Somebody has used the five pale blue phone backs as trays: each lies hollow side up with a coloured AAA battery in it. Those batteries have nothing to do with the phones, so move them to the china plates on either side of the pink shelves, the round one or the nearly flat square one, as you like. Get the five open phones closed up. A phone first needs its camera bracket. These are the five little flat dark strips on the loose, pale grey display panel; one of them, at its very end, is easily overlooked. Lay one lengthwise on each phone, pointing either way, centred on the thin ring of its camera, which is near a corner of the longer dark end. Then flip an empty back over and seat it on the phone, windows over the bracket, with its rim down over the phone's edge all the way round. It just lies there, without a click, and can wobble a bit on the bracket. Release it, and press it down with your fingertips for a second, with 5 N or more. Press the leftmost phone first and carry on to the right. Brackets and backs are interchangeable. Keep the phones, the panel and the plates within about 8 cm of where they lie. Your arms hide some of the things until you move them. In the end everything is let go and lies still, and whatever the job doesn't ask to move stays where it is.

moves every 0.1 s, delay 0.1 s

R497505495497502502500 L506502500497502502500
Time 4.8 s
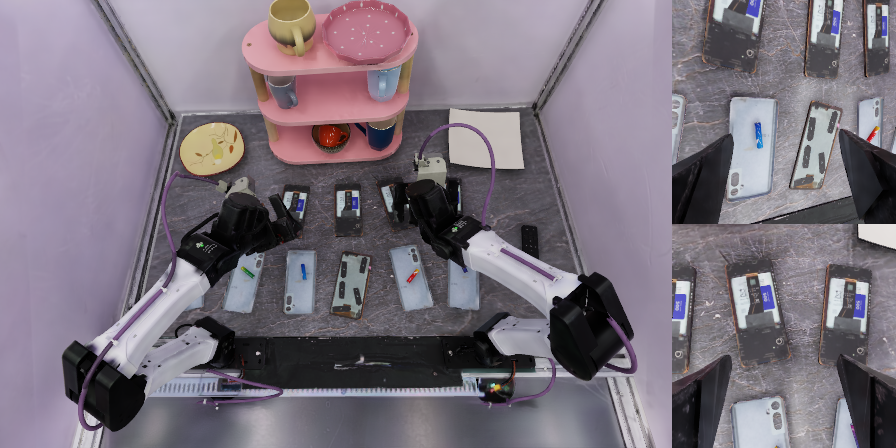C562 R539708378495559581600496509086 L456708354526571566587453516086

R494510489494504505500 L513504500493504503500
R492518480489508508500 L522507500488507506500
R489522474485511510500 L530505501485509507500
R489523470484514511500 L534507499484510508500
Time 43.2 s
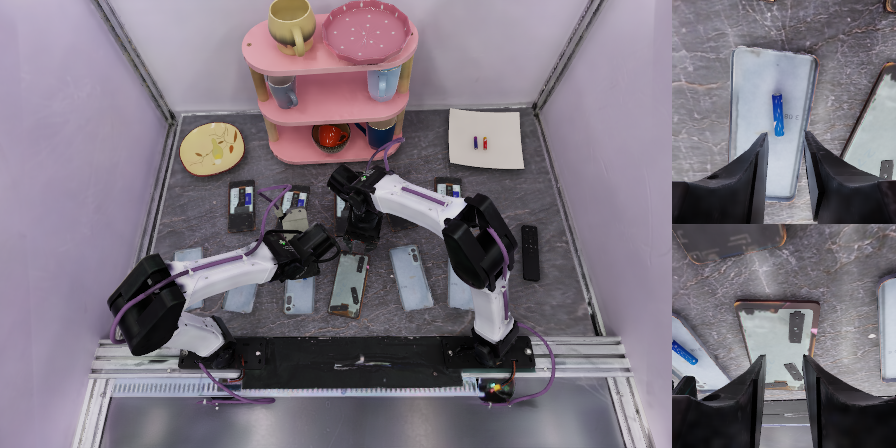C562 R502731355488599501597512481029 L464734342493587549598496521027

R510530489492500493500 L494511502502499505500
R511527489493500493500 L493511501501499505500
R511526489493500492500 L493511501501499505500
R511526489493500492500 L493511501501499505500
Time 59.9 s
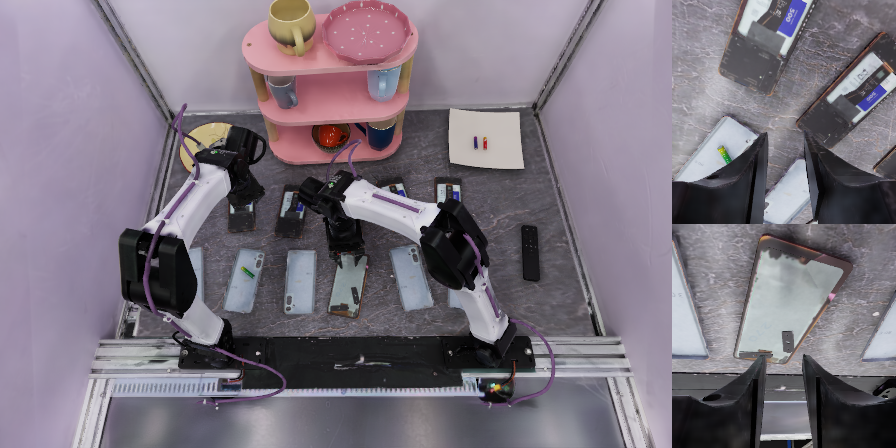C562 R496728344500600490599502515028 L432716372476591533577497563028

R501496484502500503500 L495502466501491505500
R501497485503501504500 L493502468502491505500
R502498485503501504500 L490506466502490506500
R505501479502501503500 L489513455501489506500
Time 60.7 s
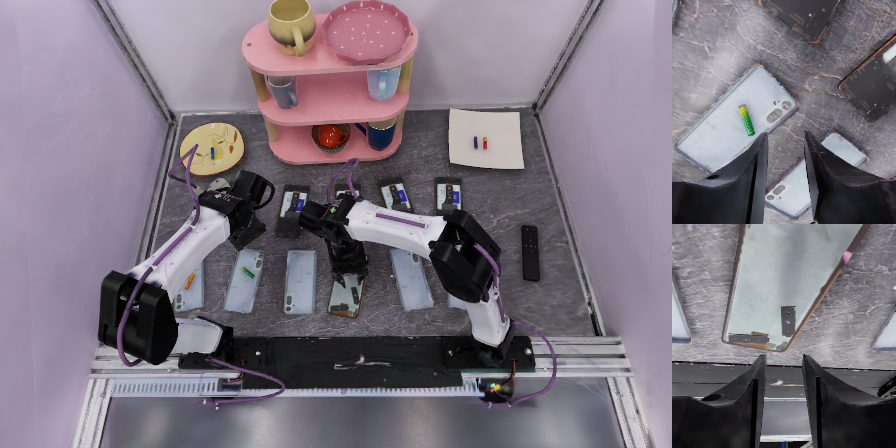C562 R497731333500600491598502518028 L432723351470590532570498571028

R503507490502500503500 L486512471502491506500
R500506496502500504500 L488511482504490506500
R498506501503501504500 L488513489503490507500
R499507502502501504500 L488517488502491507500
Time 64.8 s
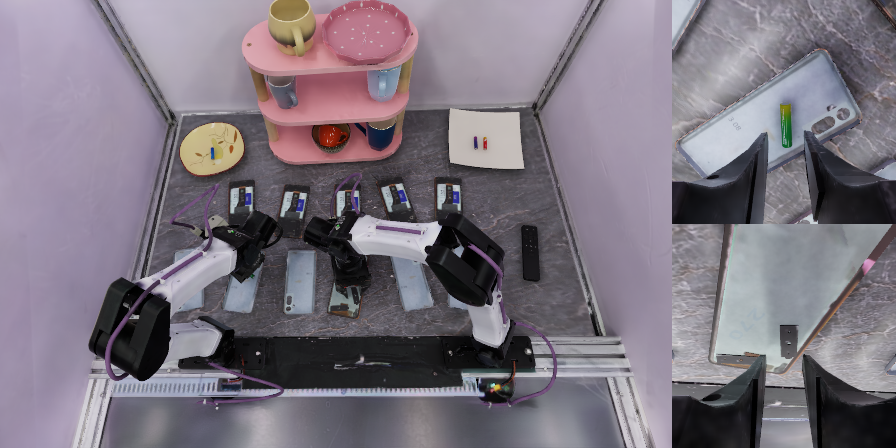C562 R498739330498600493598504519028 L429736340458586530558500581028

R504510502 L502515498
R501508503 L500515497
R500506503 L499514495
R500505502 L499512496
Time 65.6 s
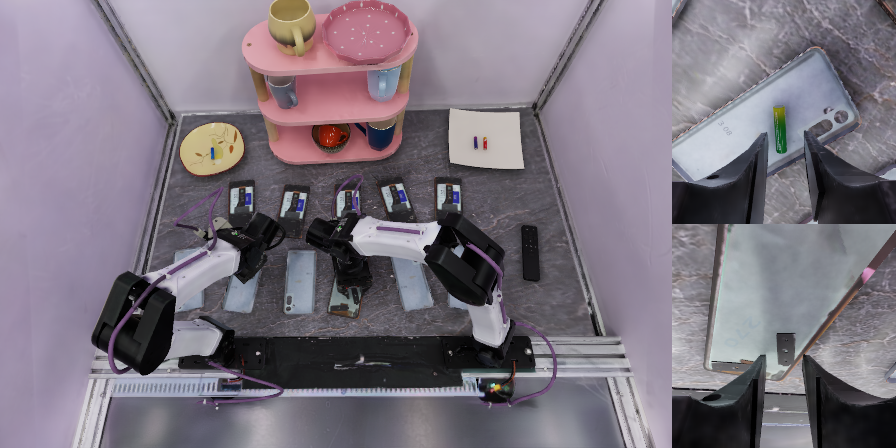C562 R499741331497600493598504519028 L429740341459586531559499581028

R501508500 L498510495
R500508500 L498509495
R501508499 L498508494
R501507499 L498508494
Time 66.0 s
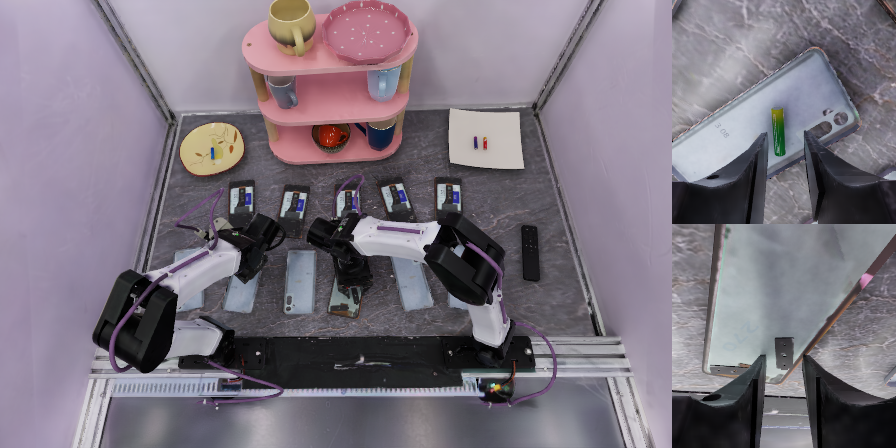C562 R499742331496600493598505519028 L430740341459586532559498581028

R501507499 L497508493
R501506499 L498507494
R501506499 L499504497
R501506499
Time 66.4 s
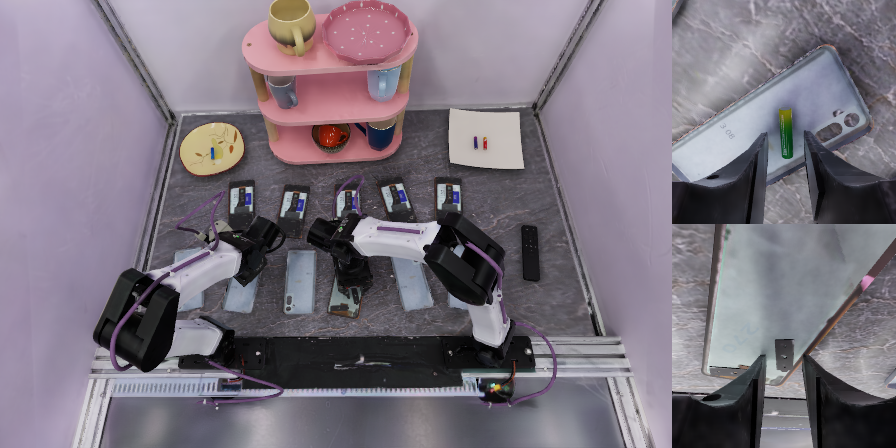C562 R499742331496600493598505519028 L429742339458586530558500581028

R501505499
R501504498
R500502499
R501502499
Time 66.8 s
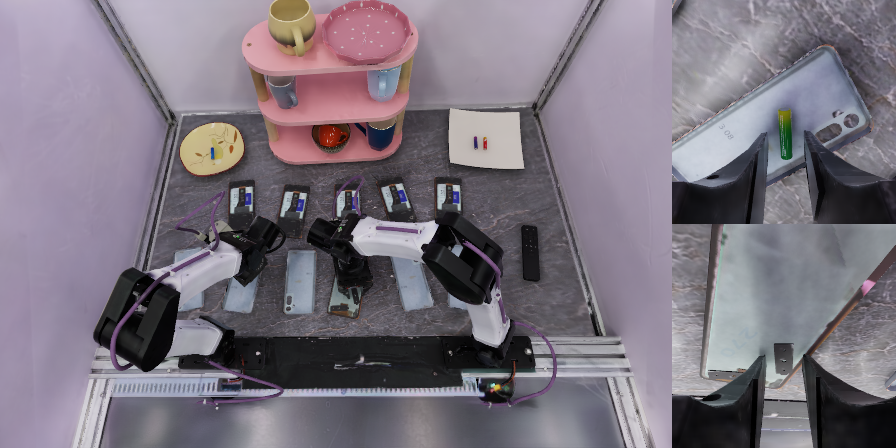C562 R499743331497600492598505519028 L429742340458586530558500581028

R501502499
R501502499
R501502499
hold
R500502499500500499471 L500500499500499500472
R500501499500500499471 L500500499500499500472
R500502500500500499482 L500500500500499500483
R500502500500500499488 L500500500500500500492
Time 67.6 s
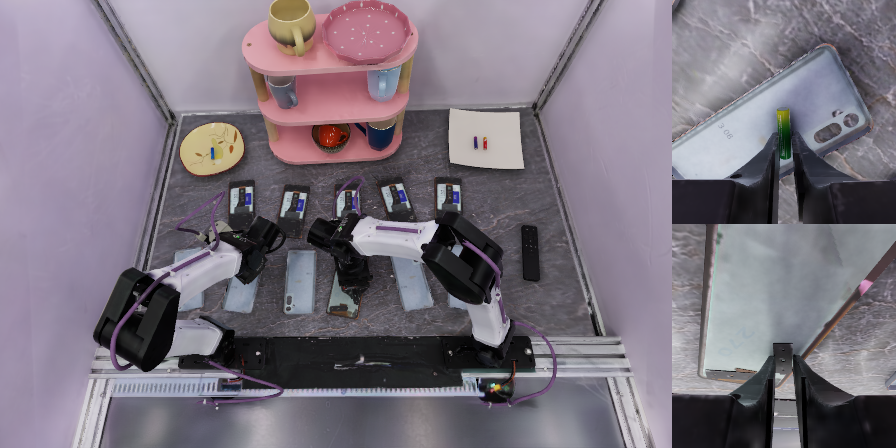C562 R499743331497600492598505519013 L429742340459586530558499582009

R500501500501500499488 L500500500500500500492
R500501500501500499488 L500500500500500500492
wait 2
R500492500 L501486501500502499492
R500482500 L501473501499504499492
R500465500 L504455511498509497492
R498450501 L506440522497515496492
R498445505501499501490 L506446531496515497492
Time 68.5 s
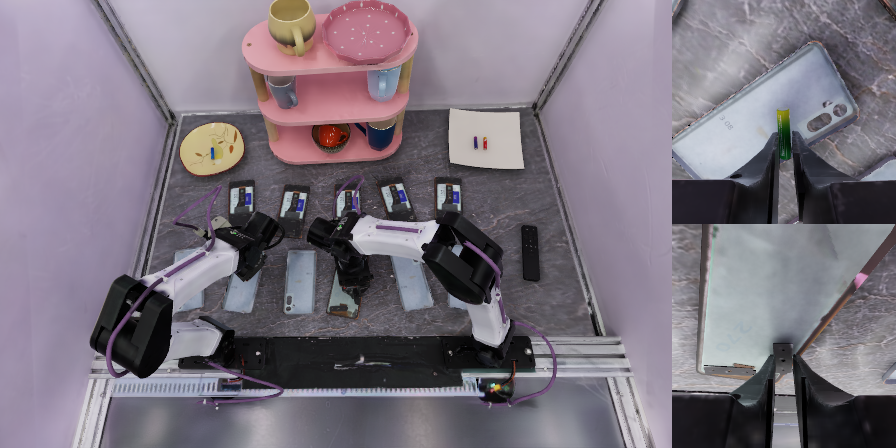C562 R499740331499600491598503519013 L431733343463587533562496579009

R501446507 L503459532495515498492
R505448508 L503472530493514500492
R506458507 L501485519493511500492
R508464514502499503490 L501484525496510500492
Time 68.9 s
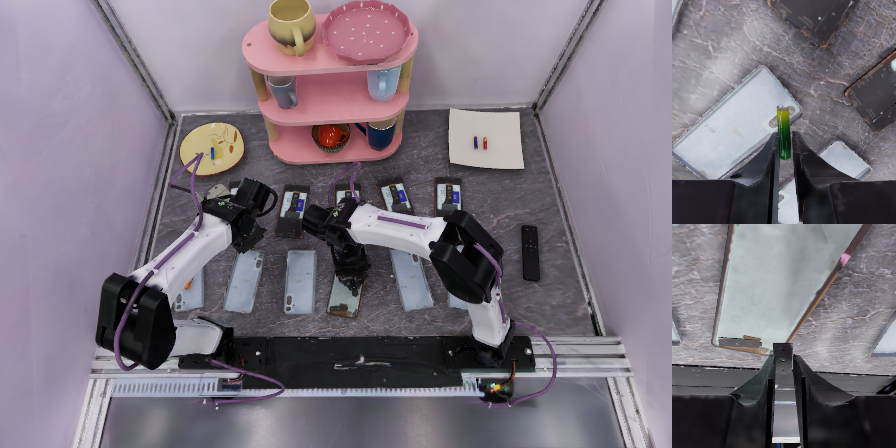C562 R498731333500600490598502519013 L432723354469589533570498572009

R510471521502499503490 L500482530498509499492
R511472529503499504490 L501478541499509498492
R506474524503499504490 L501482533500507499492
R507479523503498503490 L499484533500508499492
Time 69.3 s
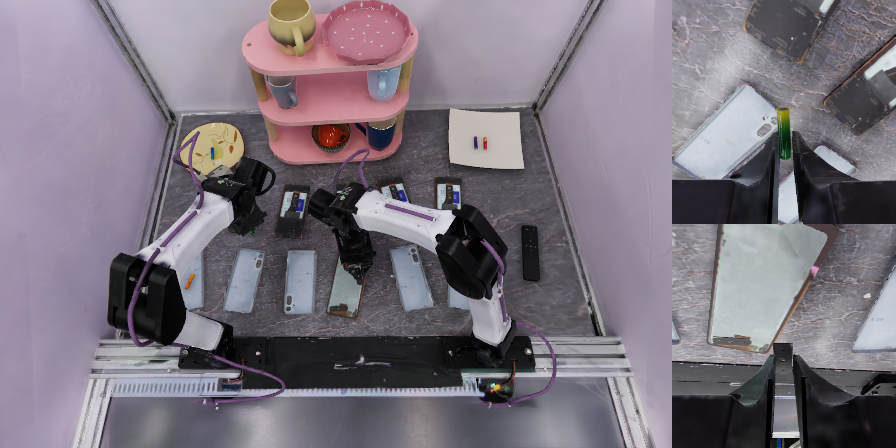C562 R502727341499600490598503518013 L433719364472590533574498568009

R509483522502497502490 L497486534500508499492
R511486528502497502490 L495483545501509499492
R509488524 L495485536501507499492
R510489523 L494487535502508499492
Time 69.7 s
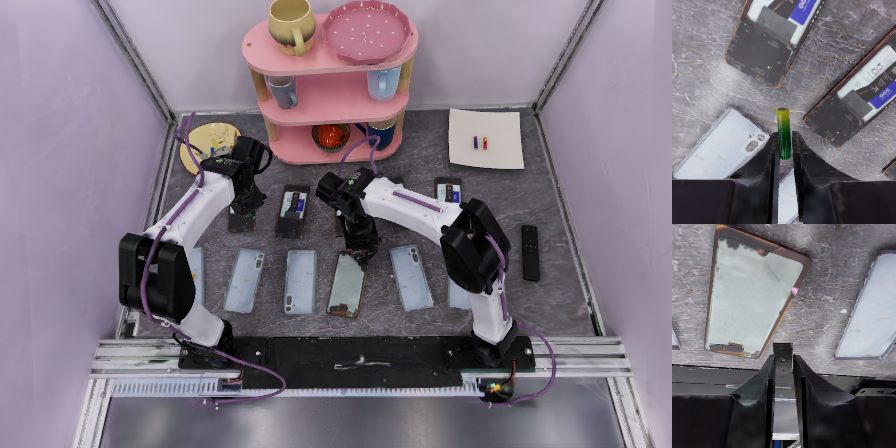C562 R505726348498600491598504519013 L432717375474591533577499563009

R511489523502497501490 L493488537502508499492
R513489528502498502490 L491487547503509499492
R510489523502499502490 L492489538503507499492
R512490523502498502490 L491490537503508499492
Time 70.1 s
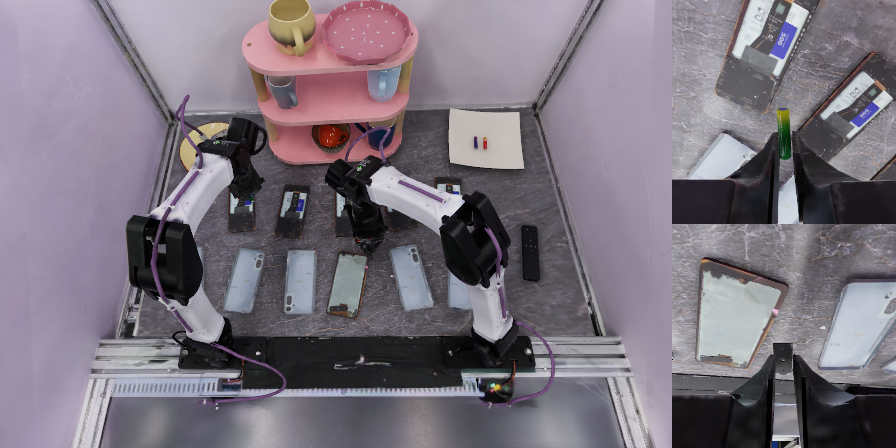C562 R509726355498600491598504519013 L430716385476591534580498559009

R512490522502497501490 L489490539503508499492
R514490527502497502490 L486489549504509499492
R511490522502498502490 L488491538504507500492
R513490521502498502490 L486494534503508500492
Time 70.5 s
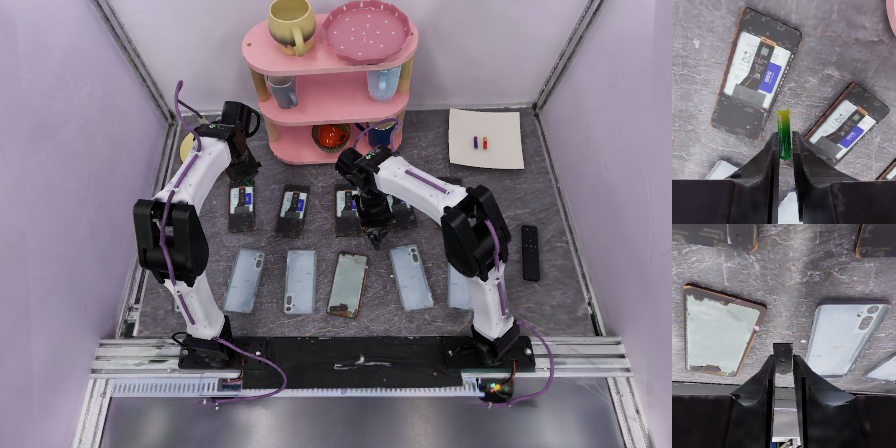C562 R514727362498599490598504520013 L427716397479591536583497555009

R513490521502498502490 L485494536504509500492
R516490526503498502490 L481493547506509500492
R513490521502498502490 L483494537505507500492
R514491520502498501490 L481497536505508500492
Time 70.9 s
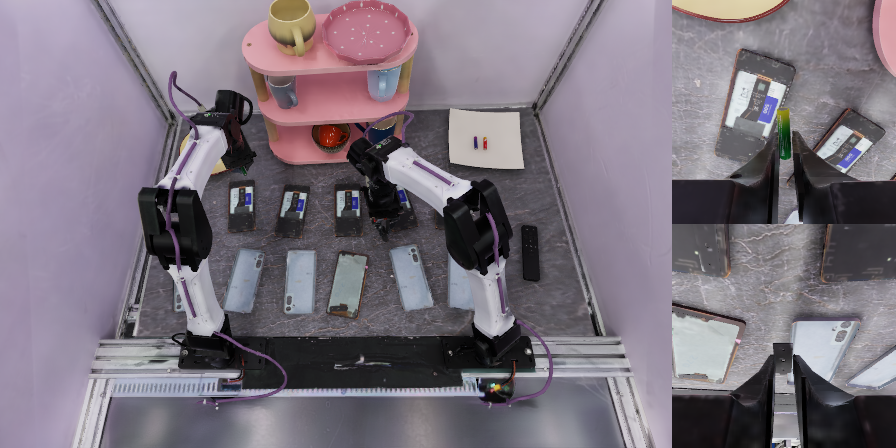C562 R520728368498599490598504520013 L422718406481591538586497551009

R514491520502497501490 L481496538506509501492
R517492524503497502490 L476496546507510501492
R515491520503498502490 L479495537507508501492
R517492520503498501490 L477498535507508501492
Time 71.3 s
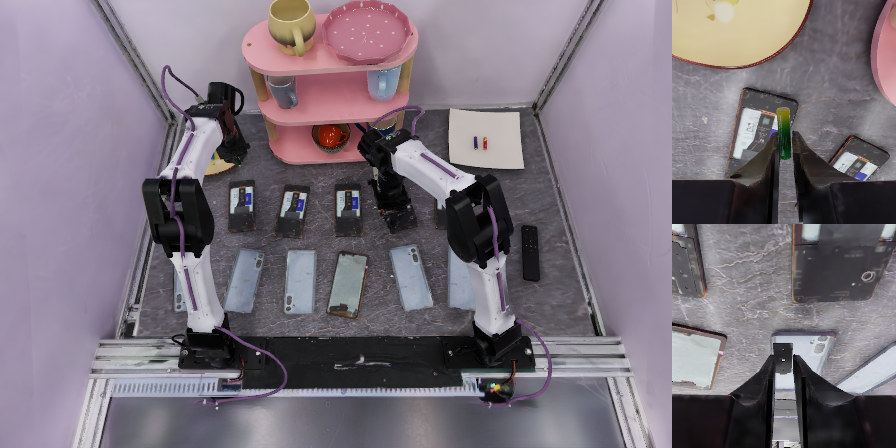C562 R525729373498599489598504521013 L416720416482590540589497546009

R515492521503498502490 L476499535507509501492
R518494525503498502490 L473499544509511502492
R515493520503499502490 L477497537508509501492
R516495520504498502490 L474501533508509502492
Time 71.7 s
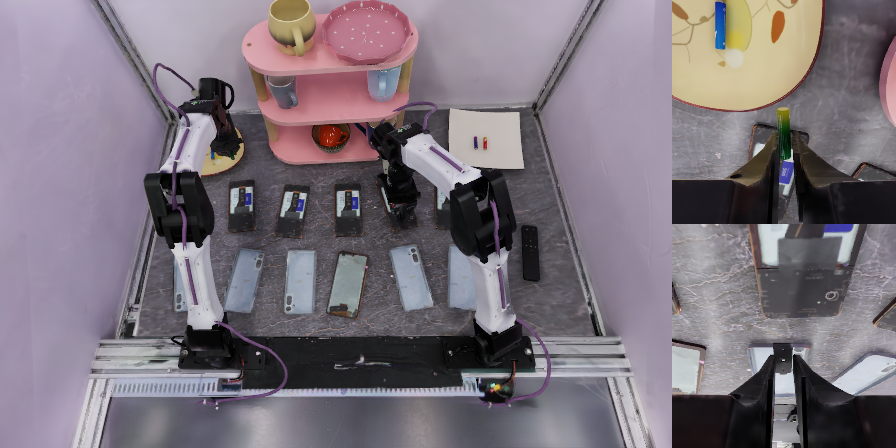C562 R531731378498599488598504521013 L410724424484589542592497540009

R515496519504497502490 L473502533508510502492
R517499522504497502490 L470503539510511503492
R513499520504498502490 L474500534509509502492
R507503517505498502490 L477505527508510502492
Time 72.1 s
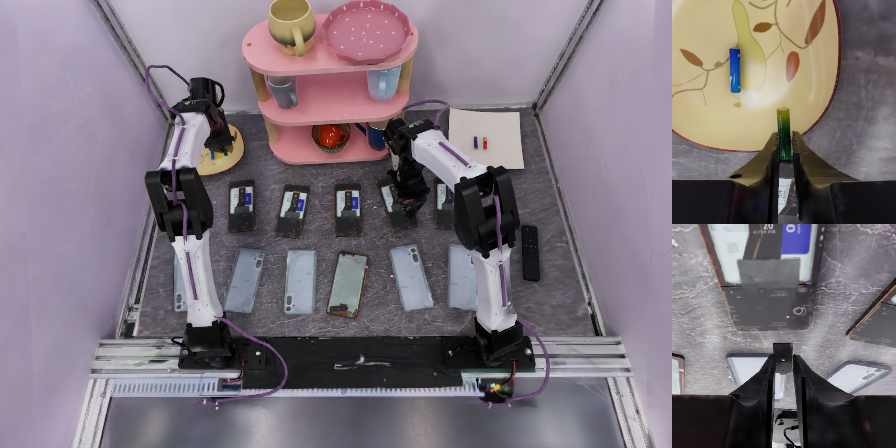C562 R537734381498599487598505522013 L402730431486588545594498534009

R500505514506498502490 L483504523508511502492
R497507511506498502490 L486504523509512502492
R498505507504499502490 L488500521508509502492
R499506505 L491502516507508502492
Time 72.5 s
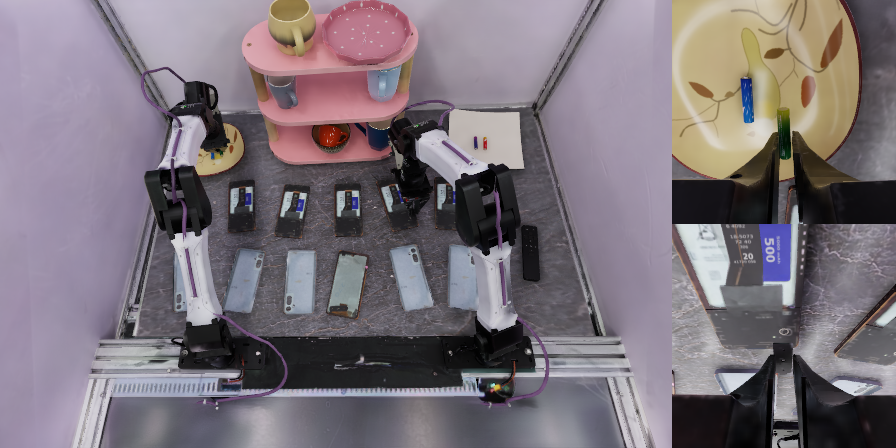C562 R538737383497599489597505523013 L399734435488587548596499526009

R498504505503499501490 L493503513506507501492
R498504504 L494503512507506501492
R499503504 L494503511506505501492
R499503504 L493502510506504501492
